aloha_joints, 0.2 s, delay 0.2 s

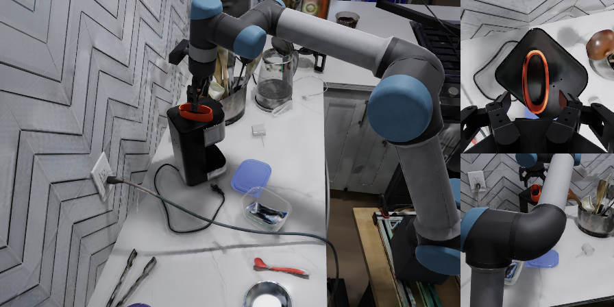R joints -203 -59 55 -94 -88 -12, 740 -156 324, 13 -3 -99, -18 -98 0, 68. Camera 500 686 976, 12 -69 -71, -99 -17 -1
[-3.539, -1.026, 0.960, -1.637, -1.540, -0.215, 0.80]

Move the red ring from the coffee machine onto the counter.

[-3.538, -1.004, 0.965, -1.666, -1.539, -0.220, 0.80]
